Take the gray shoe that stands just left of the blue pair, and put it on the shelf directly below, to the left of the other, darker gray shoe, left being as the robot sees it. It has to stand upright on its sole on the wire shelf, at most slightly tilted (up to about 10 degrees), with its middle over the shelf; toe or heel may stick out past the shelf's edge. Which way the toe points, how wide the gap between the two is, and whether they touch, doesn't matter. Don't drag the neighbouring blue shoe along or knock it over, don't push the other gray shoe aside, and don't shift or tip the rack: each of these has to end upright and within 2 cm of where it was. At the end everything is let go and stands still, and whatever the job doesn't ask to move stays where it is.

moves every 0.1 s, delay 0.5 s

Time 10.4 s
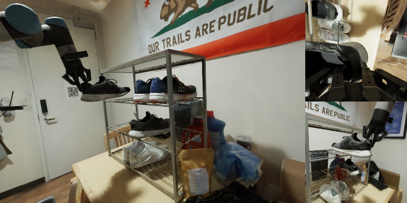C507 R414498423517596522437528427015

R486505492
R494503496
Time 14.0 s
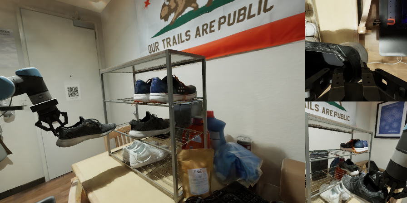C507 R385548412520597516424526440015

R581512568
R578517565
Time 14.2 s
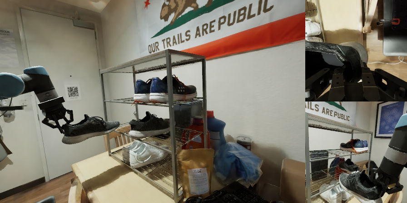C507 R391546417520597516424525440015

R565517554
R546514537
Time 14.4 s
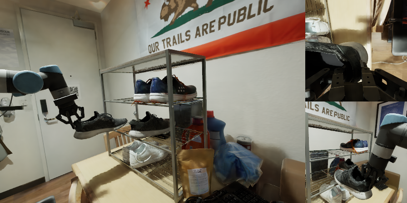C507 R402544427520597516424525440015

R528509523
R516506512
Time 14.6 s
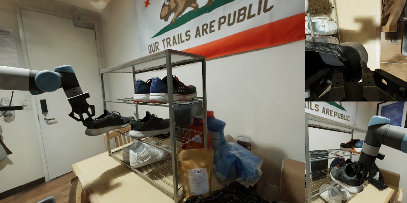C507 R411545435520597516424525440015

R508503506
R505502503
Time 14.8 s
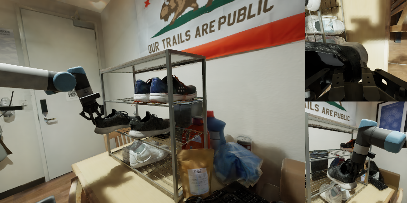C507 R421546442519597515424524439015

R503501502
R502500501
